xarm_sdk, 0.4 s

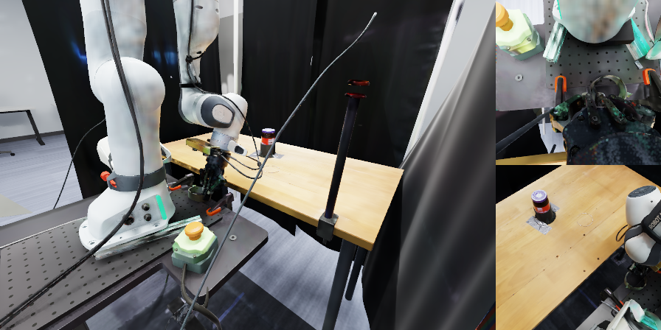R 171 -17 13, -44 2 -90, 6 100 -1, 5. Camera -164 -537 383, 66 64 -39, 69 -72 0
arm.set_servo_cartesian([170.9, -17.2, 13.2, -179.4, -26.3, 176.1])
arm.set_gripper_position(48)

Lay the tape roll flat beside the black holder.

arm.set_servo_cartesian([162.8, -17.3, 53.4, -179.0, -30.5, 175.9])
arm.set_gripper_position(0)
